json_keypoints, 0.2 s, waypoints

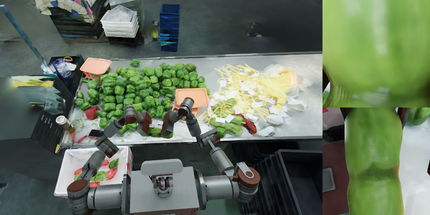R 431 -8 283, 11 47 -87, 97 -23 0, 83. L 446 50 221, -10 -42 -90, -97 23 0, 56. Camera -134 -2 1368, 57 -2 -82, -7 -100 -3
{"right": {"points": [417.7, -65.0, 388.1, 381.0, 3.7, 283.1, 481.6, -20.4, 283.2]}, "left": {"points": [458.4, 100.6, 329.0, 408.9, 58.7, 221.1, 483.0, 41.1, 220.9]}}

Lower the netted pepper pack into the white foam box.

{"right": {"points": [417.6, -64.9, 388.2, 380.6, 3.8, 283.2, 481.7, -20.4, 283.2]}, "left": {"points": [460.1, 105.5, 327.4, 429.7, 57.7, 220.1, 463.8, 49.6, 219.8]}}
